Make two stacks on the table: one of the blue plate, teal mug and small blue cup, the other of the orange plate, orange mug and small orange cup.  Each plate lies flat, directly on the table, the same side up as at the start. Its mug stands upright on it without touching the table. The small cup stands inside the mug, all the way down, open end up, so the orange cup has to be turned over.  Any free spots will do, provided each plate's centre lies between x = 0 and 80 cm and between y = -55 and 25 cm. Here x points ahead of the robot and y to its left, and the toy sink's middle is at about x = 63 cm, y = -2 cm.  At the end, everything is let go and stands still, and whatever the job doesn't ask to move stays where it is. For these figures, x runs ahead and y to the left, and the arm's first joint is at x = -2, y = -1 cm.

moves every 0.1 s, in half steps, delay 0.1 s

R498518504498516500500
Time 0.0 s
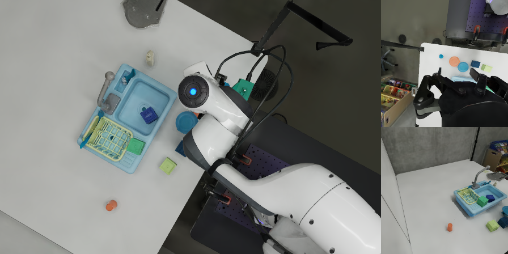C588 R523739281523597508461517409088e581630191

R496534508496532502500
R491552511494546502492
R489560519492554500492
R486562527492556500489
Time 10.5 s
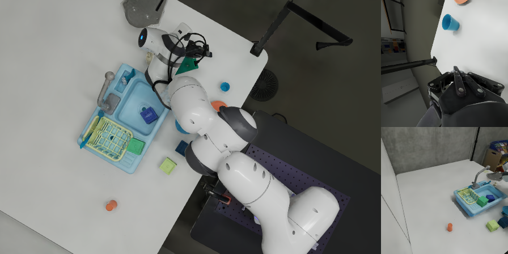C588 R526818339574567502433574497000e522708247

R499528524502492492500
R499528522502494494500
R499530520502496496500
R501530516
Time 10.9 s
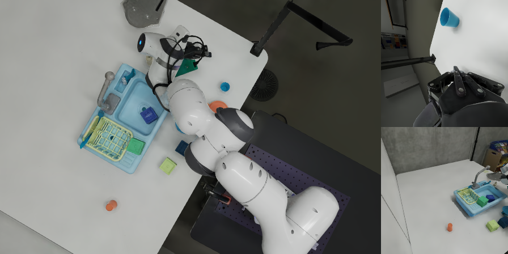C588 R525821340575566505435576494000e522712247

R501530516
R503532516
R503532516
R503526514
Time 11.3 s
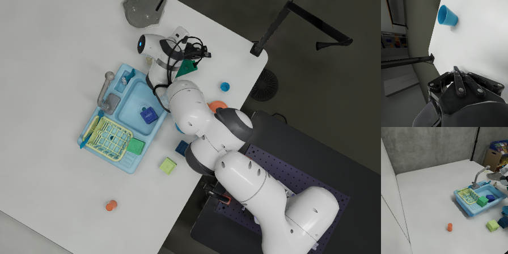C588 R525824340576565506435576494000e522715247

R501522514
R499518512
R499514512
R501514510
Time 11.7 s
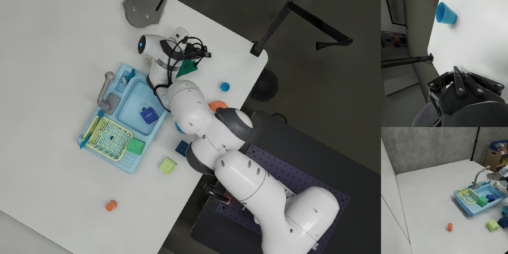C588 R525825341576565507435576494000e523716247

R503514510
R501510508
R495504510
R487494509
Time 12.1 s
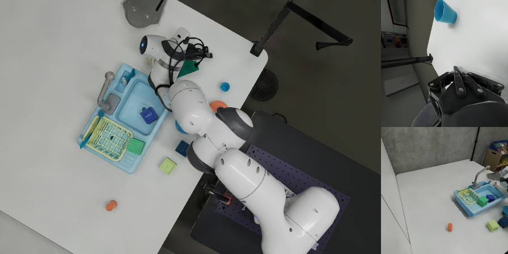C588 R527828341576564506436577494000e523719248

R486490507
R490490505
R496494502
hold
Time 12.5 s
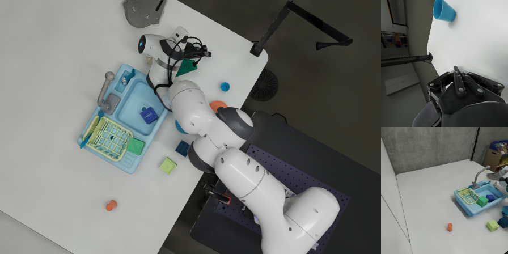C588 R525827342576564507436576494000e524721248

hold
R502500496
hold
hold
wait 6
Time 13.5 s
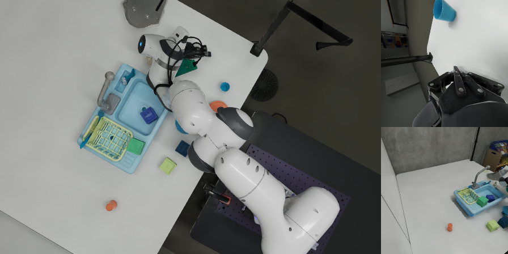C588 R526827342576564507436577494000e524721248

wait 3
R499488484502514506500
R500480468505528514500
R501476448507542520514
R502474436507550522505
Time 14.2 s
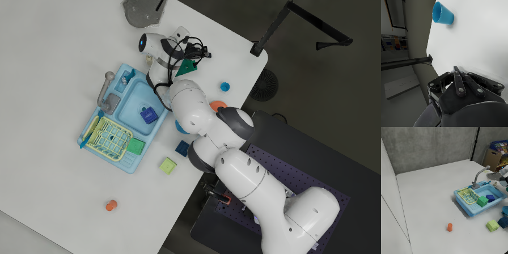C588 R526826340575566503434575499001e524718248

R501478426505556522506
R499486420505558522500
R499494416503560520506
R499496414501562516500
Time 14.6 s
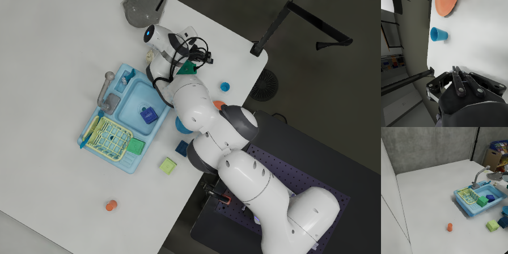C588 R527824332567573488429568518008e524709249

R499498416499562514505
R497496416497562512500
R497496418496562508500
R495496420494562506500
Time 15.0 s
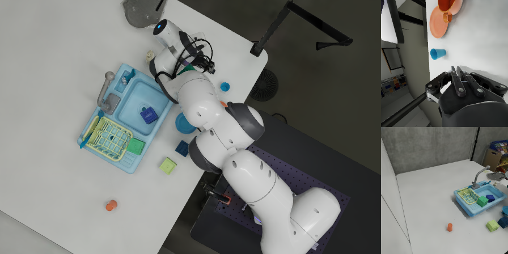C588 R528824321557577470433564538014e526703250

R495496422494562502500
R495498424492562500500
R495500426490562497500
R495500428488562495500
